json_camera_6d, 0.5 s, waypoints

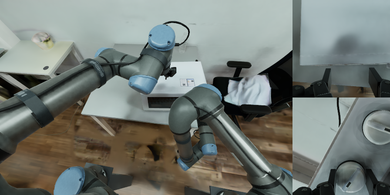R 361 35 836, 6 -84 54, -83 26 49, 39. L 74 -105 642, 10 19 98, 99 1 -10, 50. Camera 919, -8 -55 -83
{"right": {"position": [0.361, 0.035, 0.836], "rotation": [0.550, 0.483, 0.681, -0.833, 0.257, 0.491], "gripper": 0.039}, "left": {"position": [0.074, -0.105, 0.642], "rotation": [0.030, -0.981, 0.192, 0.995, 0.010, -0.103], "gripper": 0.050}}

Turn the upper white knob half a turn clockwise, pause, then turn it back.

{"right": {"position": [0.361, 0.034, 0.836], "rotation": [0.049, 0.544, 0.838, -0.997, -0.020, 0.072], "gripper": 0.052}, "left": {"position": [0.074, -0.105, 0.642], "rotation": [0.030, -0.981, 0.193, 0.995, 0.011, -0.102], "gripper": 0.050}}
